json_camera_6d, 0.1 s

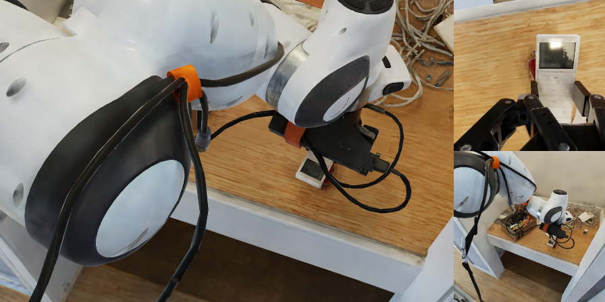R 152 -3 986, 1 50 87, -88 -41 24, 42. Camera 930, 0 -51 -86
{"arm": {"position": [0.152, -0.003, 0.986], "rotation": [-0.477, 0.764, -0.435, -0.879, -0.410, 0.243], "gripper": 0.042}}

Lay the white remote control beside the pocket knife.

{"arm": {"position": [0.213, -0.001, 0.999], "rotation": [-0.177, 0.844, -0.505, -0.984, -0.152, 0.092], "gripper": 0.001}}
